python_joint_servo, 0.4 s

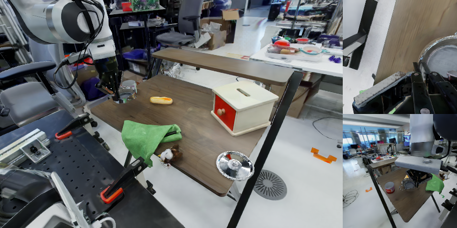R joints 25 33 0 -128 -3 161 92, 485 226 80, 1 -2 -100, 91 42 0, 7. Camera 256 -353 408, 53 61 -59, 73 -68 -6
arm.servo_j([0.441, 0.574, -0.005, -2.230, -0.044, 2.811, 1.606])
arm.gripper.move(0.007)

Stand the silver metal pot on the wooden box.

arm.servo_j([0.294, 0.446, 0.000, -2.230, -0.017, 2.678, 1.427])
arm.gripper.move(0.000)
